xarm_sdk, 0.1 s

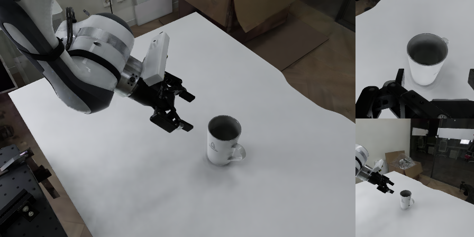R 538 22 177, 59 -53 -61, -67 -74 -1, 88. Camera 200 -352 767, 39 50 -77, 79 -62 0
arm.set_servo_cartesian([537.8, 21.5, 177.2, -179.2, -52.5, -43.0])
arm.set_gripper_position(843)

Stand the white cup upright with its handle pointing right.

finish()
